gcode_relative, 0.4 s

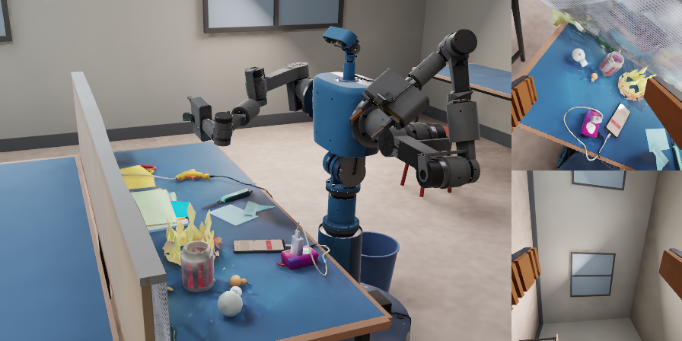R 460 -355 320, 11 -98 17, 7 18 98, 68. L 226 490 447, 80 1 -60, 31 -86 41, 68. Camera 950 1675 828, -32 -88 -34, -94 35 0

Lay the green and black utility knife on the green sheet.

T1 G91 G1 X36.7 Y-7.1 Z-29.1 A6.9 B-0.7 C8.6 S68.0
